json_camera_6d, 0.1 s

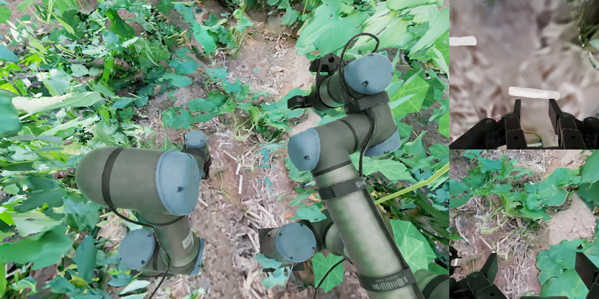R 260 -137 737, -5 2 100, 100 -4 5, 88. L -84 112 1107, 7 49 87, 0 -87 49, 35. Camera 1038, 1 -49 -87
{"right": {"position": [0.260, -0.137, 0.737], "rotation": [-0.042, -0.999, 0.015, 0.998, -0.042, 0.051], "gripper": 0.088}, "left": {"position": [-0.084, 0.112, 1.107], "rotation": [-0.998, 0.034, 0.062, 0.001, -0.871, 0.492], "gripper": 0.035}}

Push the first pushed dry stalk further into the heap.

{"right": {"position": [0.260, -0.137, 0.737], "rotation": [-0.042, -0.999, 0.015, 0.998, -0.042, 0.051], "gripper": 0.088}, "left": {"position": [-0.095, 0.111, 1.109], "rotation": [-0.980, 0.195, -0.033, -0.186, -0.852, 0.489], "gripper": 0.034}}
